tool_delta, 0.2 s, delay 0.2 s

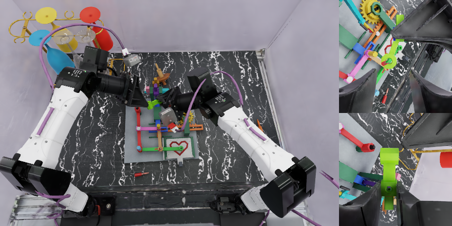R -26 603 285, -89 46 3, -37 -75 54, 20. L -86 584 276, 81 57 12, 53 -63 -56, 47. Camera 839, 1 93 37, 100 -1 0

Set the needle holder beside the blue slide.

R500500500500500500480 L493493523501496497501
